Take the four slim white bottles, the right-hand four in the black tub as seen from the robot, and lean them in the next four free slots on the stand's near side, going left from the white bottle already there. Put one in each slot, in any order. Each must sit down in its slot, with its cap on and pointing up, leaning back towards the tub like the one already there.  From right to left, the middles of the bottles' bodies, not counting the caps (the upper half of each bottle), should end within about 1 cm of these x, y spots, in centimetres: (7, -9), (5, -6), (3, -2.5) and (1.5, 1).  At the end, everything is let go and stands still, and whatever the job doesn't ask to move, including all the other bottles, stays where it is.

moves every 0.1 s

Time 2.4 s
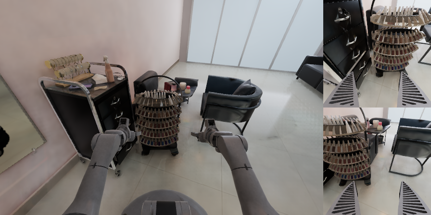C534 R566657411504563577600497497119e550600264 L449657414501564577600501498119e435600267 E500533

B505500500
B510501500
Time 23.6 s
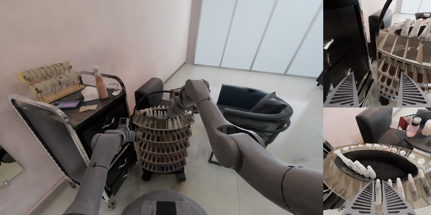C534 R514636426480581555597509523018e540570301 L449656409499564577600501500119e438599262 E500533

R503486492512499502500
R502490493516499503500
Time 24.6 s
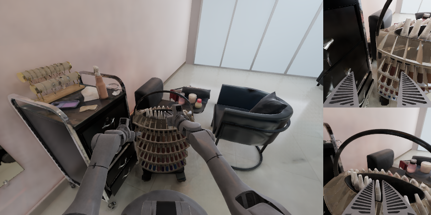C534 R508629429469532589595501532018e549596269 L449656409499564577600501500119e438599262 E500533

R502503499504500500500
hold
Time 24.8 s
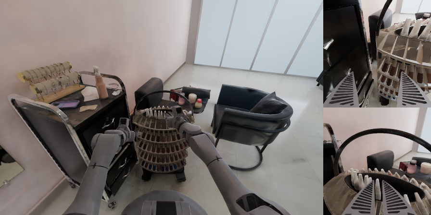C534 R508629429469531590595501532018e549597268 L449656409499564577600501500119e438599262 E500533

hold
hold
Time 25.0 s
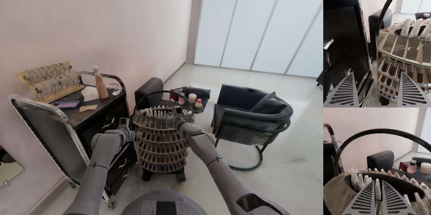C534 R508629429469531590595501532018e549597268 L449656409499564577600501500119e438599262 E500533

hold
R496503507
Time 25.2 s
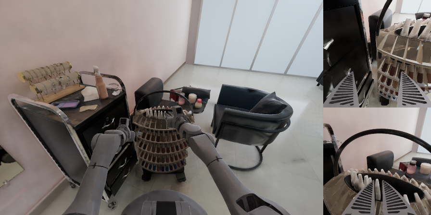C534 R508630429469531590595501532018e549596269 L449656409499564577600501500119e438599262 E500533

R491506514
R492501515
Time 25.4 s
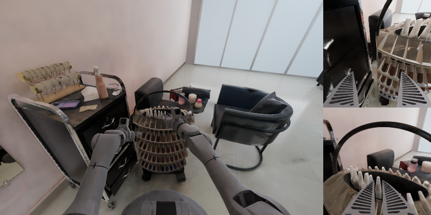C534 R507633431469531590595501532018e548595271 L449656409499564577600501500119e438599262 E500533

R496496513
R498496509
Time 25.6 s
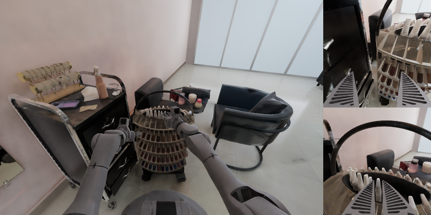C534 R506633433469531590595501532018e547594272 L449656409499564577600501500119e438599262 E500533

R498496506
R499496504501500499489
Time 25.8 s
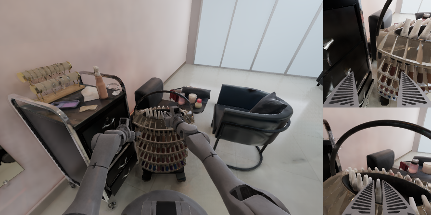C534 R506633434469531590595501532015e547594273 L449656409499564577600501500119e438599262 E500533

R500496503500501499489
R501495503
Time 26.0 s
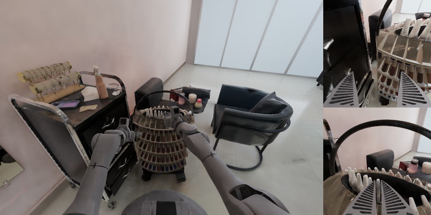C534 R506633434470531590595500532011e547594273 L449656409499564577600501500119e438599262 E500533

R501495502
R504488503
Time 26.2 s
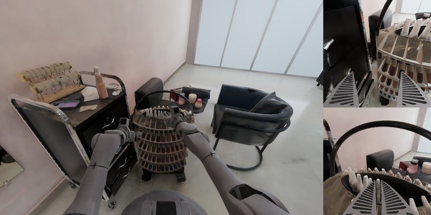C534 R506632434470531590595500532011e547594273 L449656409499564577600501500119e438599262 E500533

R506482502
R506469502501508500500
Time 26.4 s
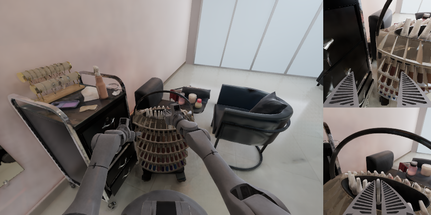C534 R507627435472531591596499530011e546594273 L449656409499564577600501500119e438599262 E500533

R505460501500516500500
R498474498499511501500
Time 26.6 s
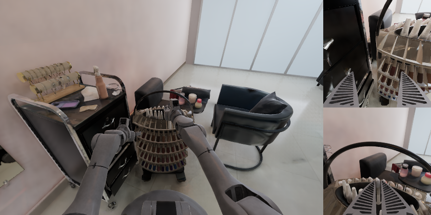C534 R509620435482530594598499519011e542593272 L449656409499564577600501500119e438599262 E500533

R494491497
R500502499
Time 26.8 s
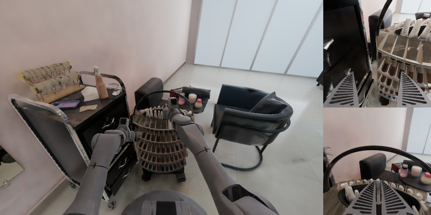C534 R508619435482531594598500518011e540593272 L449656409499564577600501500119e438599262 E500533

R501502499
R501502499
hold
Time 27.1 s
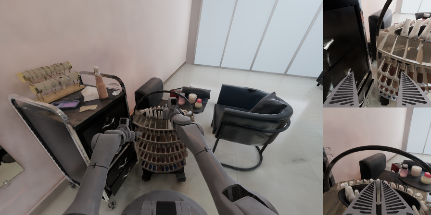C534 R508619435483531594598500518011e540593272 L449656409499564577600501500119e438599262 E500533

hold
hold
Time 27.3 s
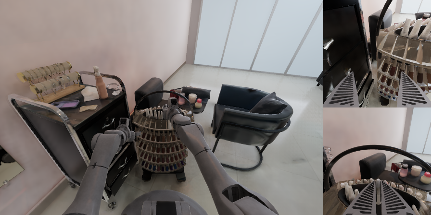C534 R508619435483531593598500518011e540593272 L449656409499564577600501500119e438599262 E500533

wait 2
R498495494493500500500
R497490489485500500500
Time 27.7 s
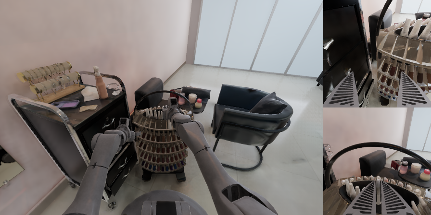C534 R508620433483538591598501518011e539592273 L449656409499564577600501500119e438599262 E500533

R494491487483500500500
R491496486483500500500
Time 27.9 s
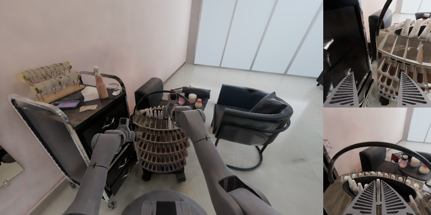C534 R507620430484549585598502517011e536589277 L449656409499564577600501500119e438599262 E500533

R491509486482500500500
R491515488482500500500e491476530
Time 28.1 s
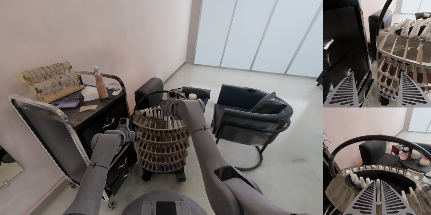C534 R506623426484560578599504516011e533584282 L449656409499564577600501500119e438599262 E500533

R492522492482500500500e495473534
R498524498482500500500
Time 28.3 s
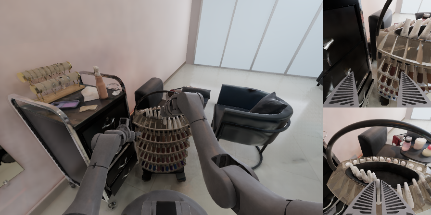C534 R506629424485570570599507515011e533579288 L449656409499564577600501500119e438599262 E500533

R497522501482500500500
R496519502483500500500
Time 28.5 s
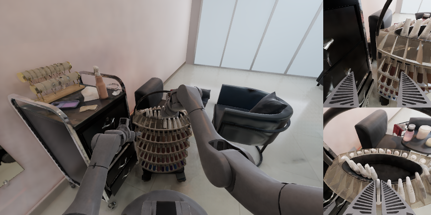C534 R506635424485579560599508513011e531571296 L449656409499564577600501500119e438599262 E500533

R496510503490500500500
R496503504
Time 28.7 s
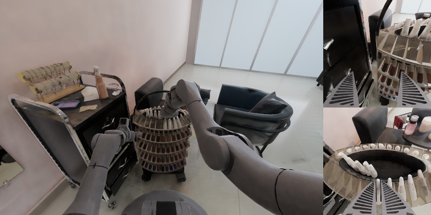C534 R506638424486582555599509513011e531566300 L449656409499564577600501500119e438599262 E500533

R496501503e510503504
R497501503e512506503
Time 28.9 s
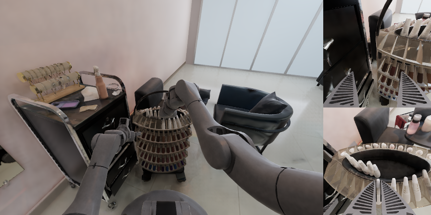C534 R503638424484582555599510514011e532566301 L449656409499564577600501500119e438599262 E500533

R506502504
R504502502
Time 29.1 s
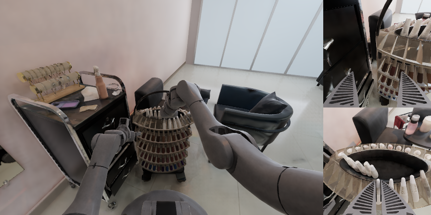C534 R505638424485582555599509513011e534566301 L449656409499564577600501500119e438599262 E500533

R500499500501500500509
R500498499501500500509
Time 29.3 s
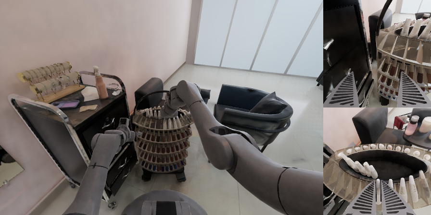C534 R505638425485582556599509513014e534567301 L449656409499564577600501500119e438599262 E500533

R499499499500500500507e507503502
R498500499e507501503
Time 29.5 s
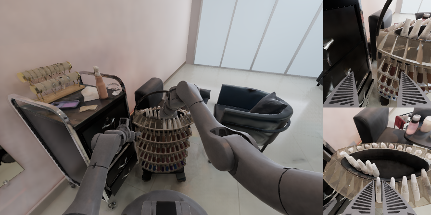C534 R504639423485582555599509513018e535568301 L449656409499564577600501500119e438599262 E500533

R504499503
R501496504
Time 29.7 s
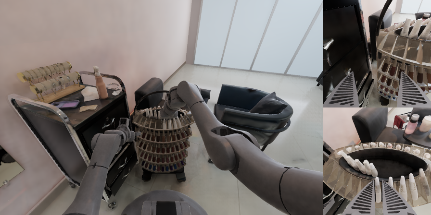C534 R505639423486582555599508513018e536568301 L449656409499564577600501500119e438599262 E500533

R498497503
R499497502
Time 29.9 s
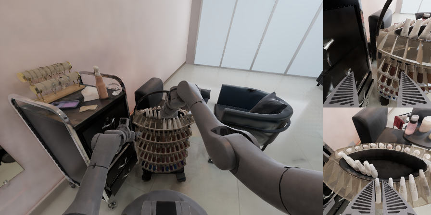C534 R505638424486582556599508513018e536568301 L449656409499564577600501500119e438599262 E500533

hold
hold
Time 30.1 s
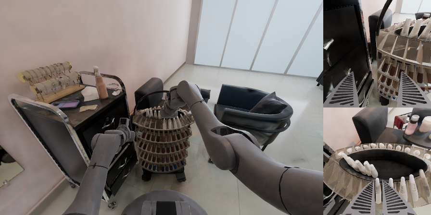C534 R505638424486582555599509513018e536568301 L449656409499564577600501500119e438599262 E500533

hold
hold
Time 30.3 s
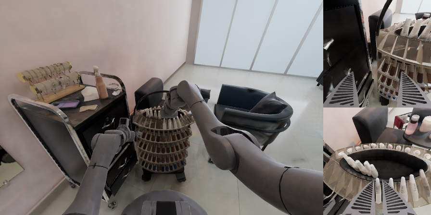C534 R505638424485582555599509513018e536568301 L449656409499564577600501500119e438599262 E500533

R501493496504496502500
R502486492509492503500
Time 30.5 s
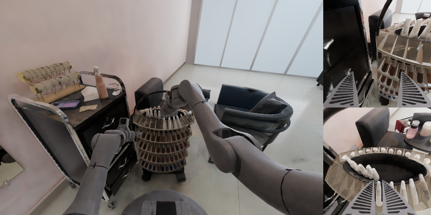C534 R504634425482578560598510517018e538571299 L449656409499564577600501500119e438599262 E500533

R504494490510489503500
R504500494511488504500
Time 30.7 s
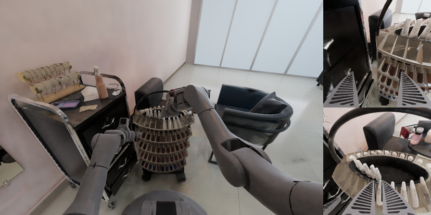C534 R504632423477575562597510524018e543577296 L449656409499564577600501500119e438599262 E500533

R506500502512489504500e551528484
R508501506512489504500
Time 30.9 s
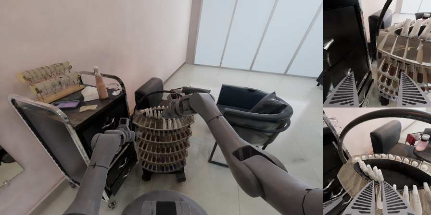C534 R502631424466566567593511536018e555584292 L449656409499564577600501500119e438599262 E500533

R510501510512490504500
R508501511513490504500
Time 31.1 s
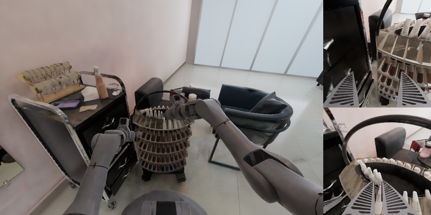C534 R503630426458559570589511544018e563586290 L449656409499564577600501500119e438599262 E500533

R506502510513489503500
R507505510513489503500
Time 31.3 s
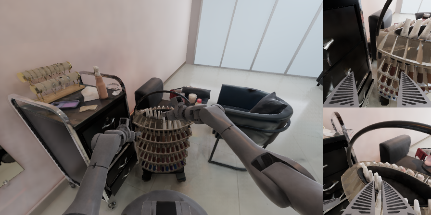C534 R503629428451551571585509552018e568587288 L449656409499564577600501500119e438599262 E500533

R507504509513489503500
R505504506513489504500
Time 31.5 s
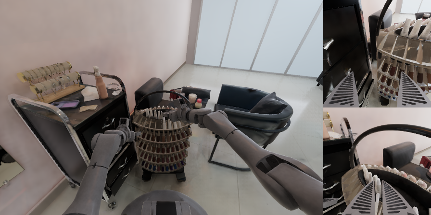C534 R503629430444542571580506560018e571587287 L449656409499564577600501500119e438599262 E500533

R504503503513489504500
R504503501512489504500
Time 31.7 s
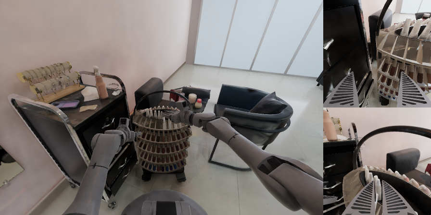C534 R503629430437534570575503566018e572587287 L449656409499564577600501500119e438599262 E500533

R504503501507493502500
R502500502503498500500
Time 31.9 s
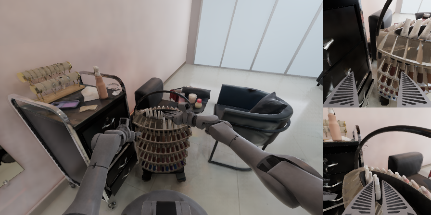C534 R504630430434531569572501569018e572587288 L449656409499564577600501500119e438599262 E500533

R498499500
hold
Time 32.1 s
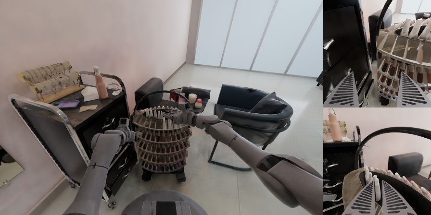C534 R504629430434531569572501569018e572587288 L449656409499564577600501500119e438599262 E500533

hold
hold
hold
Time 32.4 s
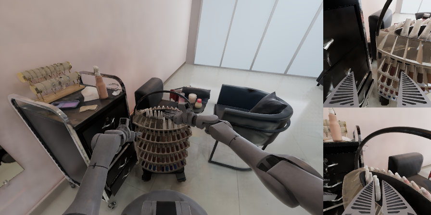C534 R504630430434531569572501569018e572587288 L449656409499564577600501500119e438599262 E500533

hold
R493504505
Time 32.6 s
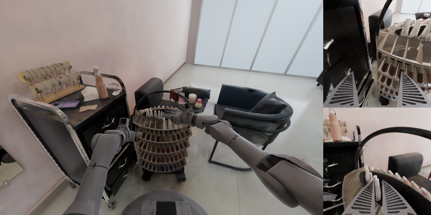C534 R504629430434531569572500569018e572587288 L449656409499564577600501500119e438599262 E500533

R486508511
R487504511
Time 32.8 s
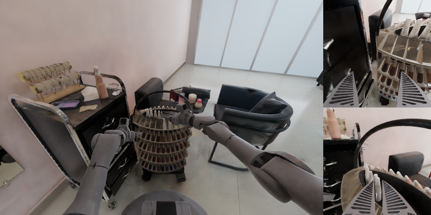C534 R501632432434531569572501569018e568585290 L449656409499564577600501500119e438599262 E500533

R491498508
R496499505
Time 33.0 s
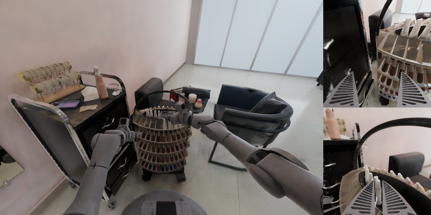C534 R500632434434531569572501569018e566584292 L449656409499564577600501500119e438599262 E500533

R497500503
R499499502500500500490
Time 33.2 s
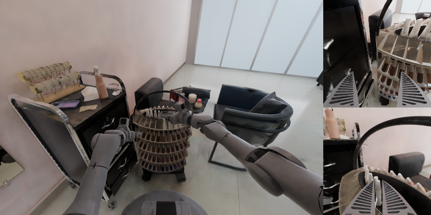C534 R499632434434531569572501569015e565584293 L449656409499564577600501500119e438599262 E500533

R500499501500500500490
R501500501
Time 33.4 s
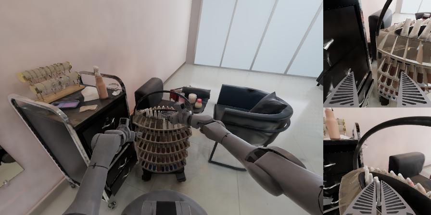C534 R499632434434531569572501569011e565584293 L449656409499564577600501500119e438599262 E500533

R503499502
R505491502
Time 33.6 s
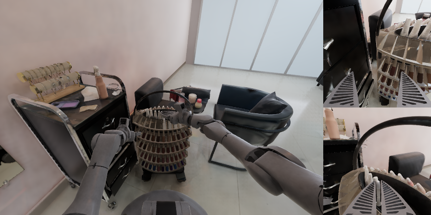C534 R499632434434531569572500569011e565584293 L449656409499564577600501500119e438599262 E500533

R506484502
R506471502500508500500
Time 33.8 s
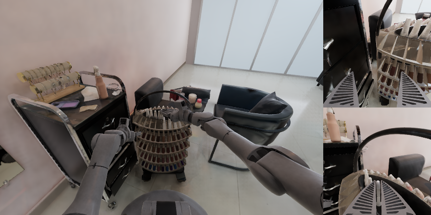C534 R500626436436530570574499568011e567584292 L449656409499564577600501500119e438599262 E500533

R506463501499517500500
R500479494499511500500
